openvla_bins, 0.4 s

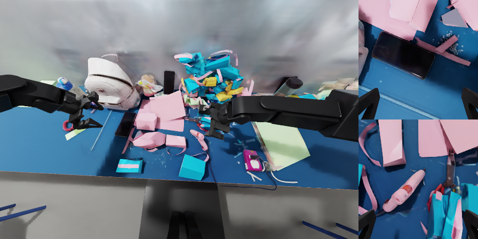R 125 20 491, -41 30 86, 17 -90 40, 99. L -351 -11 496, 39 36 85, 29 83 -48, 90. Base. Camera 602, 0 -50 -87

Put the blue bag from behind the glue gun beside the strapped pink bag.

158 119 143 127 136 134 254 128 128 128 128 128 128 234 128 128 128
